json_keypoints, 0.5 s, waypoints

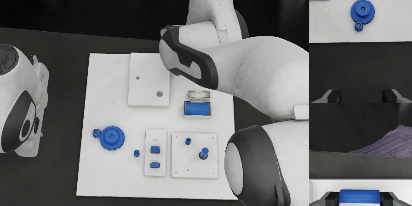R 697 -105 43, 2 1 -100, 2 -100 -1, 48. L 466 261 118, 0 0 -100, -100 -2 0, 48. Camera 147 -15 1021, 38 2 -92, 5 -100 0
{"right": {"points": [694.7, -105.7, 162.6, 695.9, -71.0, 42.9, 697.3, -138.9, 42.5]}, "left": {"points": [466.8, 261.1, 237.6, 432.3, 260.3, 117.7, 500.1, 261.3, 117.4]}}

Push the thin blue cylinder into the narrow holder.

{"right": {"points": [591.0, -89.0, 187.1, 591.8, -78.5, 64.3, 593.3, -134.8, 72.7]}, "left": {"points": [467.7, 259.9, 237.4, 431.8, 259.8, 117.7, 501.6, 261.1, 117.1]}}
